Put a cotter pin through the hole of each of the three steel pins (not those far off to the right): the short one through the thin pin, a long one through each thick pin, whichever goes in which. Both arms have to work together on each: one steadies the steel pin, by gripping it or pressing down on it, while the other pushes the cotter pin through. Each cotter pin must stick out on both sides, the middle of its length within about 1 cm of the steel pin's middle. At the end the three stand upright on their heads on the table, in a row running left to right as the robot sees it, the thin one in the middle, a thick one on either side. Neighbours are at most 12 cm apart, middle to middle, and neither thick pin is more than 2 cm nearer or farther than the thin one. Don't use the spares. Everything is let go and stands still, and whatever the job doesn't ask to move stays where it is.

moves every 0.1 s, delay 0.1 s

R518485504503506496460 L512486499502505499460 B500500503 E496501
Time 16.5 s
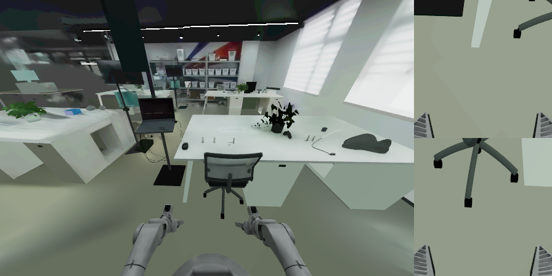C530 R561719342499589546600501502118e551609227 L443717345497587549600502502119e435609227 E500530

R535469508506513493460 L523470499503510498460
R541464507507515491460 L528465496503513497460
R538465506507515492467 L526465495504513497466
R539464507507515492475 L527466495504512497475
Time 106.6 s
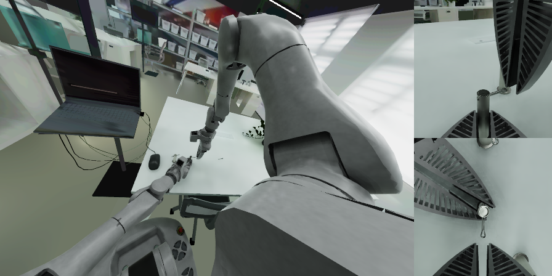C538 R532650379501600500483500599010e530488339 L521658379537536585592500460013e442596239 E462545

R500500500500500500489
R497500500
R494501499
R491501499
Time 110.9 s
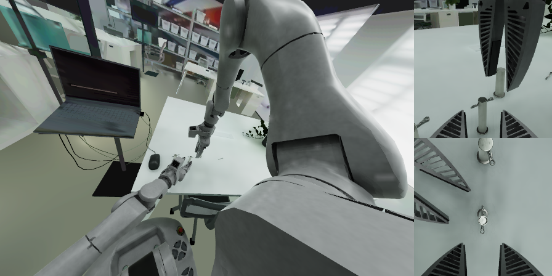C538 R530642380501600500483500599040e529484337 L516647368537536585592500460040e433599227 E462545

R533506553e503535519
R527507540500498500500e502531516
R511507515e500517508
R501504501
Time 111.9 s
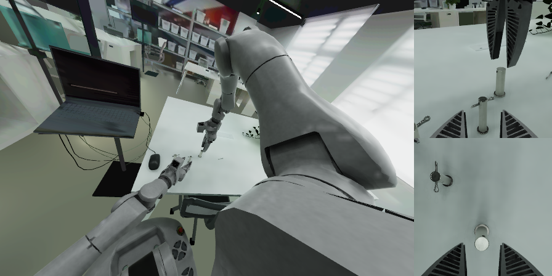C538 R540643396500600500483500598040e529493342 L516647368537536585592500460040e433599227 E462545

R499506500
R499511500
R499513499
R498513499
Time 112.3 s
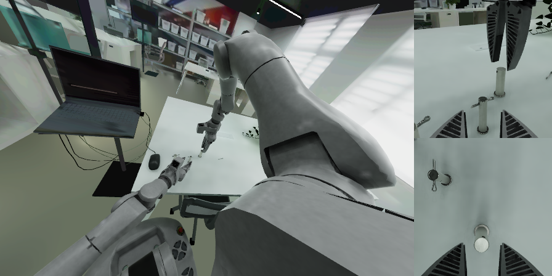C538 R540646396500600500483500598040e529495342 L516647368537536585592500460040e433599227 E462545

R498512499
R498511499
R499510500
R499509500
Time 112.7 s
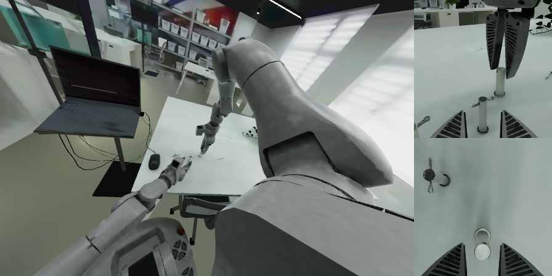C538 R539650396500600500482500598040e529498343 L516647368537536585592500460040e433599227 E462545

R499506500
R500503500500500499460
R500502500500500500460
R499501500500500500479
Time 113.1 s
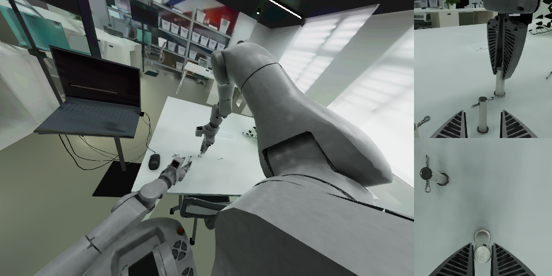C538 R539652396501600500483500598019e529498343 L516647368537536585592500460040e433599227 E462545

R499501500500500500481
R499501499500500500481
R499501499500500500481
R499489500
R499476500
R499480501
R500491502
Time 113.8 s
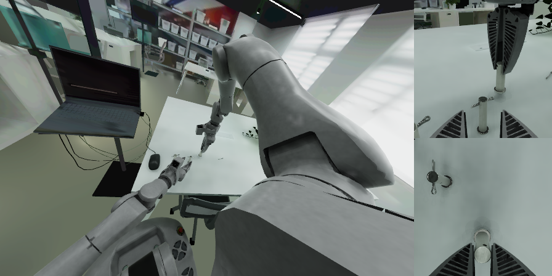C538 R539646396500600500483500599019e529496343 L516647368537536585592500460040e433599227 E462545

R501497500
R501498500
R501498500
hold
hold
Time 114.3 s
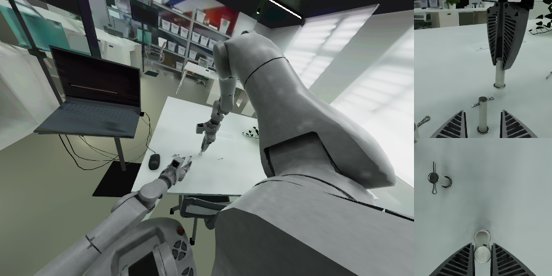C538 R539646396500600500483500598019e528494342 L516647368537536585592500460040e433599227 E462545

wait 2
R503502497500497499490e498500500
R509506488501490498490e493498498
R511509475502484498490e488496495
R507510461500482500490e486495494
R500507457498484502490e487496494
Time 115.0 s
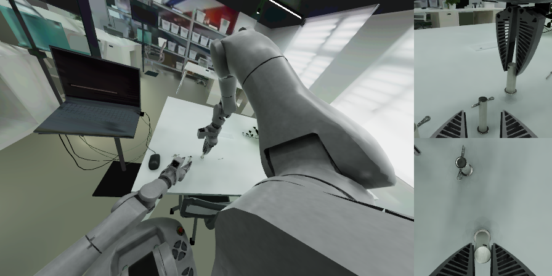C538 R544649386503600502463499593019e526493341 L516647368537536585592500460040e433599227 E462545

R496504468498490503490e490497496
R496501485499496502490e495499498
R499501497
hold
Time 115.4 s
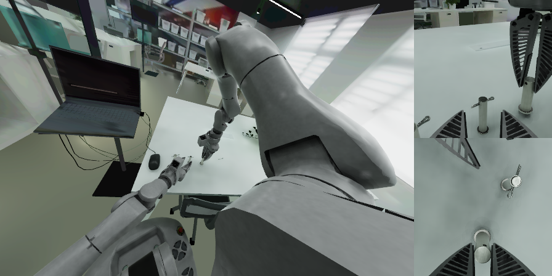C538 R543649378500600500455500589019e523492339 L516647368537536585592500460040e433599227 E462545

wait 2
R500502501
R500504501
R499505501
R499505501
R498506501
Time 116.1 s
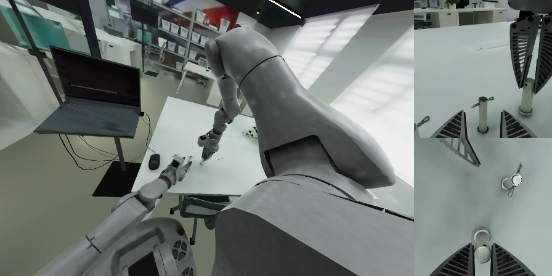C538 R543650378500600500455500589019e523493340 L516647368537536585592500460040e433599227 E462545

R498506501
R498504501501500500514
R499502501501500500512
R500502500500500500511
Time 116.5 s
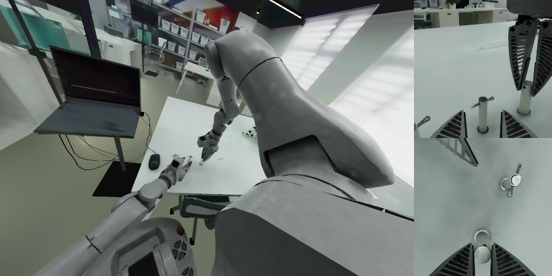C538 R543651379500600501455499589028e523494340 L516647368537536585592500460040e433599227 E462545

hold
hold
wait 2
R500488500
R500475500
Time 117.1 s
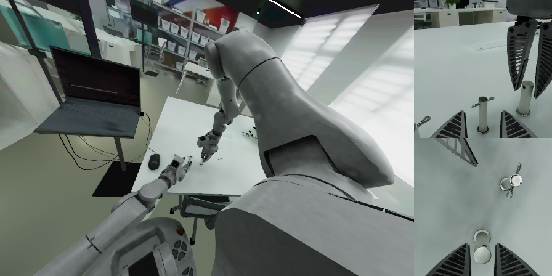C538 R543651378500600500455500589029e523492339 L516647368537536585592500460040e433599227 E462545

R499467502
R497466502
R497478502
R497491503
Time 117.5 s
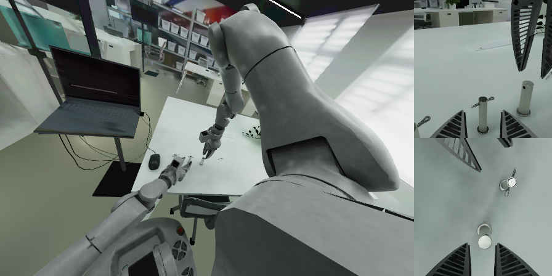C538 R543640379500600500455500589029e523486336 L516647368537536585592500460040e433599227 E462545

R499498501
hold
R499498501
R499498501
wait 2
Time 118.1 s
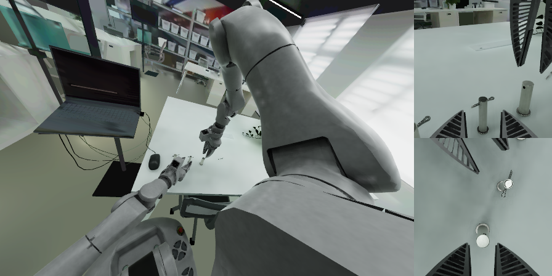C538 R543640379500600500455500589029e523485336 L516647368537536585592500460040e433599227 E462545

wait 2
R501502503e501503502
R505507511500501501500e507510508
R512514520500503502500e515520516
R521521528500504503500e523530521
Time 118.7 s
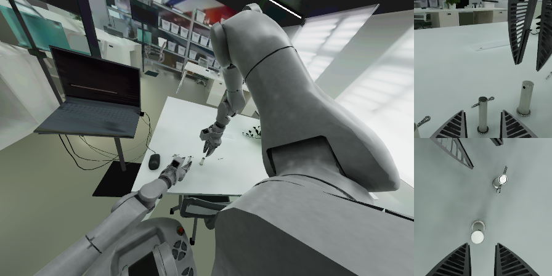C538 R544641384498600501456498590029e527489339 L516647368537536585592500460040e433599227 E462545

R533526531500503502500e531538523
R544529529499502501500e536543522
R554529525e540545518
R560527518499501499500e541543513
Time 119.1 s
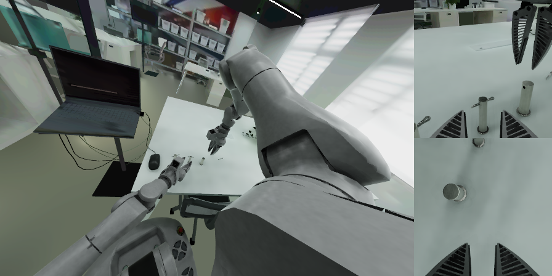C538 R560650398496600502458497591029e539502346 L516647368537536585592500460040e433599227 E462545

R561523511499501497500e539538508
R556518505499500497500e534532504
R545513501499499498500e527525501
R529509497e517516500
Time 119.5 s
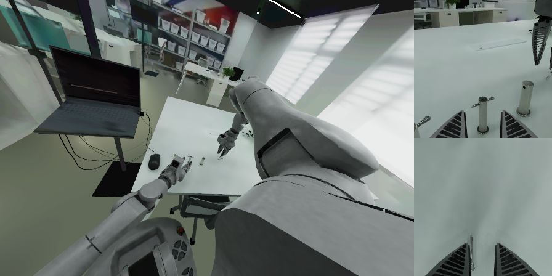C538 R581656402500600501457499590029e551514349 L516647368537536585592500460040e433599227 E462545

R513506497e507507500
R503503498
hold
hold
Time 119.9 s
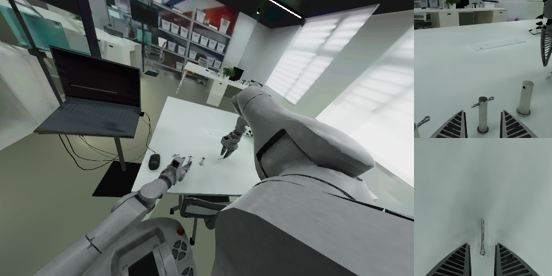C538 R584657401500600501457499590029e554517349 L516647368537536585592500460040e433598228 E462545

hold
L513505497498503497500e500499505
L538513491494510490500e500495516
L555514486492514485500e500492524
L540507491494511488500e500492522
L516500498498505495500e500496511
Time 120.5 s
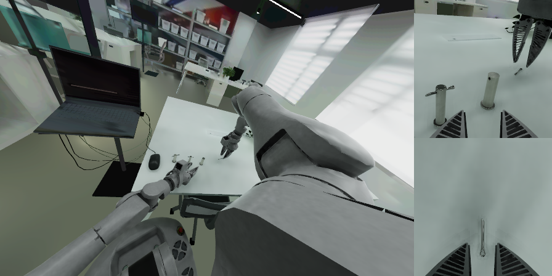C538 R584658401500600501457499590029e554517349 L532653363555537575584481448040e434597233 E462545

L504498501
L503499499
L503499499
L503498499
L503498499
L502499499
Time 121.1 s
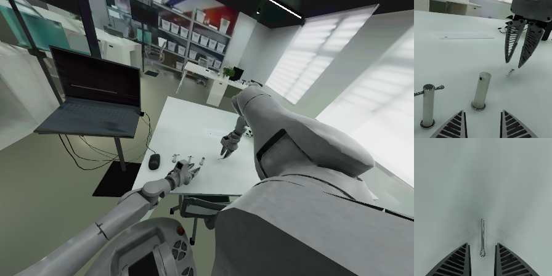C538 R584658401500600501457499590029e554517349 L532652364556536575583481448040e434596235 E462545

hold
hold
hold
L505503506502499502500e505499507
L513507518506498509500e517495522
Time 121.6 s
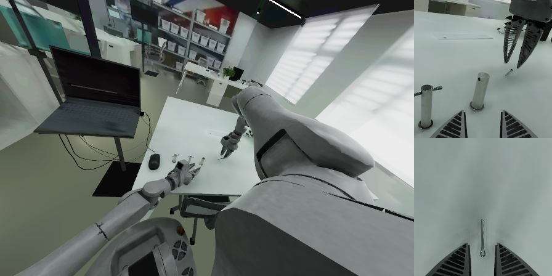C538 R584658401500600501457499590029e554517349 L534653364556536575583481447040e435595237 E462545

L517506529510497515500e526491533
L515498527509497512500e523490529
L507494516505498506500e512494515
L499496507
